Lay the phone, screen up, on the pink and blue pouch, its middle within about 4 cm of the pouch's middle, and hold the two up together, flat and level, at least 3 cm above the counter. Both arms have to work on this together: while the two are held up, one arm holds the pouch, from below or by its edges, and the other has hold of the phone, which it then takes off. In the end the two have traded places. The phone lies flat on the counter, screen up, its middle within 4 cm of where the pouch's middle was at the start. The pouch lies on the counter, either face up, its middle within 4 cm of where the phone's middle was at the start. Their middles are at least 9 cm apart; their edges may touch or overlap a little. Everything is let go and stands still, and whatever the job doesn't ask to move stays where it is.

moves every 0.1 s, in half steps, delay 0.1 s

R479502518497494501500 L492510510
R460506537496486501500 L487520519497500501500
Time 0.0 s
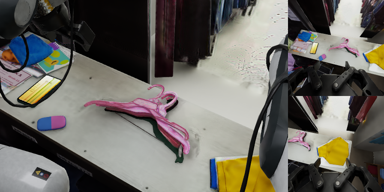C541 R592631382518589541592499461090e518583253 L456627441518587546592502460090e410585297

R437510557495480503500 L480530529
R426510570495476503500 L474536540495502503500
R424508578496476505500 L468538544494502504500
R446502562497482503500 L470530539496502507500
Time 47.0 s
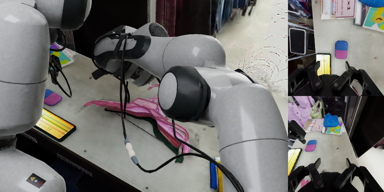C541 R461705519448572546567501575090e531620385 L415712498497600499560502580090e448577406

L493548561502504494500
L497540547502504494500
L500530538502504494500
L503524530502502494500
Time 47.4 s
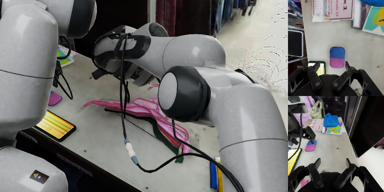C541 R461705519448572546567501575090e531620385 L413720504497600498560503580090e449585414

L504518527502502494500
L505514523504502493500
L504508520504502493500
L504508518504502493500
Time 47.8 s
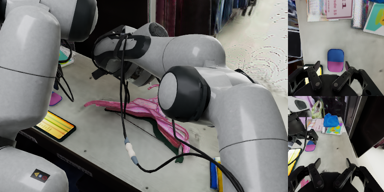C541 R461705519448572546567501575090e531620385 L413724506497600498560503580090e449588417

L503508518504502495500
L504510518504502495500
L504510518506502496500
L504506520506502496500
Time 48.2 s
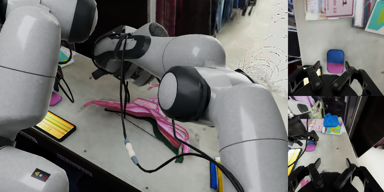C541 R461705519448572546567501575090e531620385 L413726506498600497560504580090e448589418

L502502520506504496500
L502496520506504496500
L502494520506502496500
L503494518506502496500
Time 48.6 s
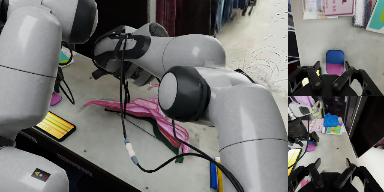C541 R461705519448572546567501575090e531620385 L413727506498600497560504580090e448590418

L503494518506502496500
L502496513506502496500
L501498509
L501498504
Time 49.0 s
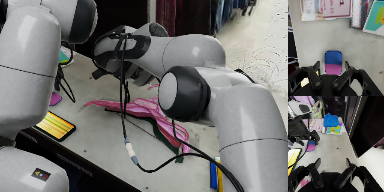C541 R461705519448572546567501575090e531620385 L413726508500600500561501579090e448590419

hold
hold
hold
hold
L501500498500500500460
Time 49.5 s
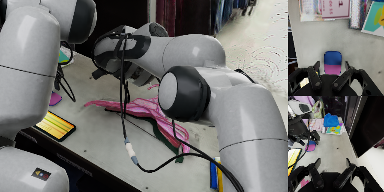C541 R461705519448572546567501575090e531620385 L413726508500600500561500579090e448590419

L501500498500500500460
L501500498500500500460
L501500498500500500460
L501500498500500500460
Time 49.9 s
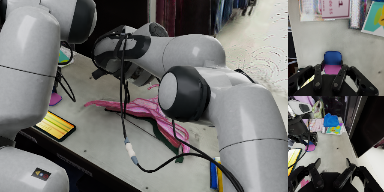C541 R461705519448572546567501575090e531620385 L413726508500600500561500579057e448590419

L501500498500500500460
L501500498500500500460
L501500498500500500460
hold
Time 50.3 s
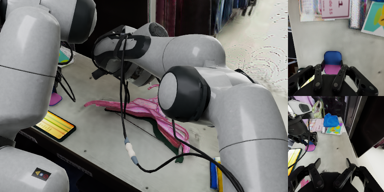C541 R461705519448572546567501575090e531620385 L413726508500600500561500579057e447590419

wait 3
L489486507
L480474515
L469474523
L463478528
L464484526
L473492518
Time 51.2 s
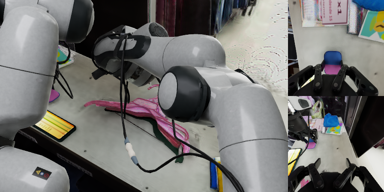C541 R461705519448572546567501575090e531620385 L410723512500600502561498579057e446590419

L478502516
L482510515493502502490
L482514515493502502490
L485512514495502503490
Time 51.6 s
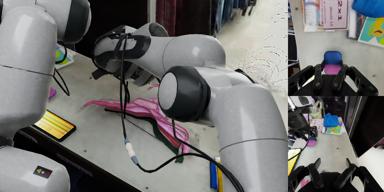C541 R461705519448572546567501575090e531620385 L407723513501600502561498579057e445591420

L485514512
L489514509
L491512508
L493510508
